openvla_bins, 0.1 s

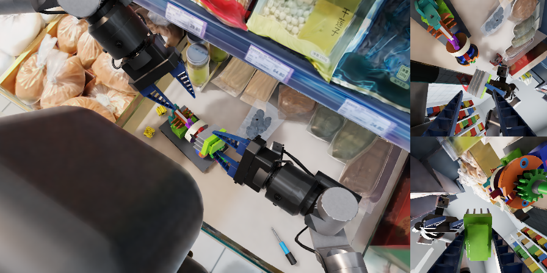R 22 12 716, -78 -52 36, -24 77 59, 38. L -51 -80 691, 56 60 58, 83 -47 -32, 48. Camera 886, 0 -33 -94

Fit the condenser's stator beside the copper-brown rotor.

126 115 123 135 110 148 0 134 130 124 128 147 125 124
